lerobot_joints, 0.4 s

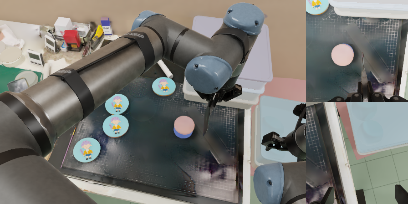R joints -72 -64 -139 -58 85 27, 350 -298 165, 18 -3 -98, -17 -99 0, 88. L joints -112 -94 -100 -76 90 -29, 425 -64 242, 0 0 -100, 12 -99 0, 10. Camera -6 10 875, 52 13 -85, 25 -97 0
{"right_j1.pos": -72.0, "right_j2.pos": -64.3, "right_j3.pos": -139.1, "right_j4.pos": -57.6, "right_j5.pos": 85.4, "right_j6.pos": 27.2, "right_grip.pos": 100, "left_j1.pos": -111.8, "left_j2.pos": -94.1, "left_j3.pos": -100.3, "left_j4.pos": -75.7, "left_j5.pos": 90.1, "left_j6.pos": -29.2, "left_grip.pos": 11}

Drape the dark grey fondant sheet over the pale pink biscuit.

{"right_j1.pos": -72.0, "right_j2.pos": -64.3, "right_j3.pos": -139.1, "right_j4.pos": -57.6, "right_j5.pos": 85.4, "right_j6.pos": 27.2, "right_grip.pos": 100, "left_j1.pos": -111.9, "left_j2.pos": -95.4, "left_j3.pos": -98.9, "left_j4.pos": -75.8, "left_j5.pos": 90.0, "left_j6.pos": -29.4, "left_grip.pos": 11}
